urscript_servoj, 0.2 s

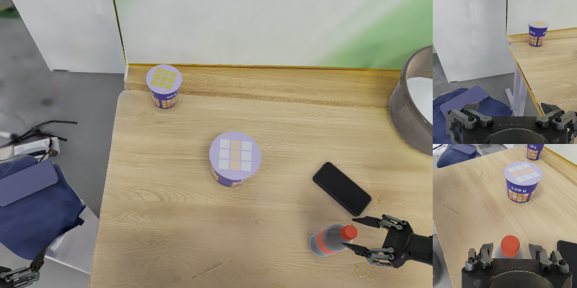R joints -148 31 102 117 41 -13 -56, 280 -372 183, 38 52 -76, 81 -58 0, 60. L joints 110 -80 -73 -137 -14 34 44, 299 323 144, 79 -22 -58, -28 -96 -1, 103. Camera 154 7 907, 43 -12 -90, -6 -99 10
servoj([-2.5790, 0.5331, 1.7875, 2.0419, 0.7169, -0.2242, -0.9822]) # right
rq_move(108) # right
servoj([1.9165, -1.3997, -1.2746, -2.3838, -0.2472, 0.5852, 0.7653]) # left
rq_move(0) # left

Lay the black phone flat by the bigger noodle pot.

servoj([-2.5789, 0.5677, 1.8552, 2.0292, 0.7178, -0.2347, -1.0628]) # right
rq_move(105) # right
